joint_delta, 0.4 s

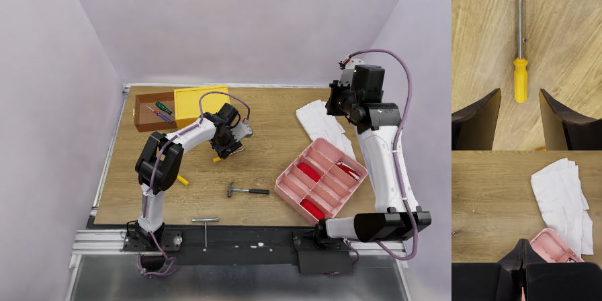R joints 2 78 93 -50 0 0, 368 -289 340, 81 3 -58, 4 -100 0, 0. L joints -34 117 88 -42 10 29, 348 49 57, 16 -32 -93, -91 -42 -1, 43. Camera -156 50 961, 49 -1 -87, 0 -100 1

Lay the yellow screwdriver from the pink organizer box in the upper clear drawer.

L504520452560499506499
